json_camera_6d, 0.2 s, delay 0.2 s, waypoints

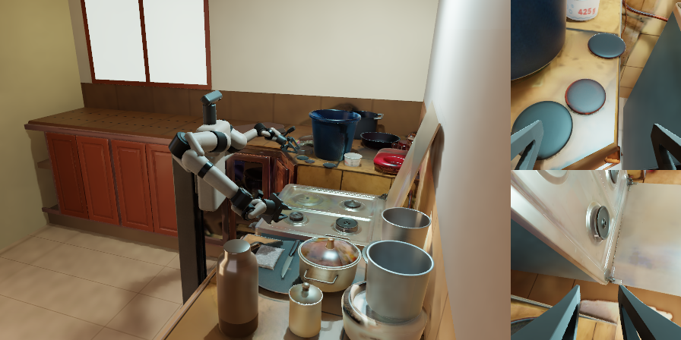R 122 162 1482, 75 22 63, 44 -87 -22, 32. L 247 -122 2299, 84 54 -7, -26 29 -92, 89. Base. Camera 807, 0 -94 -34
{"right": {"position": [0.122, 0.162, 1.482], "rotation": [-0.495, -0.445, 0.746, 0.445, -0.868, -0.222], "gripper": 0.032}, "left": {"position": [0.247, -0.122, 2.299], "rotation": [0.479, -0.791, -0.380, -0.258, 0.287, -0.922], "gripper": 0.089}, "base": [0.000, 0.000, 0.000]}

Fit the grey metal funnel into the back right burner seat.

{"right": {"position": [0.122, 0.159, 1.484], "rotation": [-0.501, -0.436, 0.748, 0.444, -0.871, -0.211], "gripper": 0.032}, "left": {"position": [0.237, -0.135, 2.337], "rotation": [0.486, -0.794, -0.365, -0.214, 0.296, -0.931], "gripper": 0.090}, "base": [0.000, 0.000, 0.001]}
